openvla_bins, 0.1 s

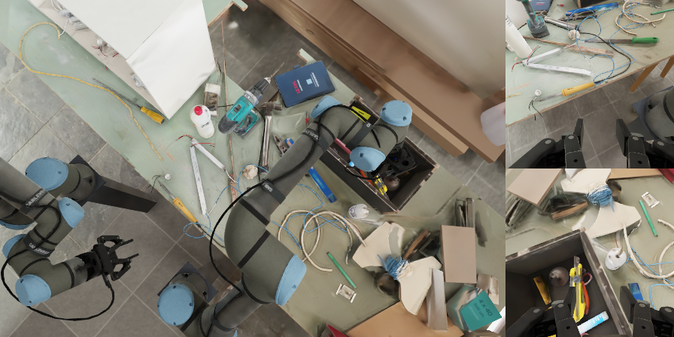R 421 22 1151, 18 55 82, -92 39 -7, 58. L -384 255 1116, 54 -14 83, 40 91 -11, 44. Camera 1374, 0 -18 -98

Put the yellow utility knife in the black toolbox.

done
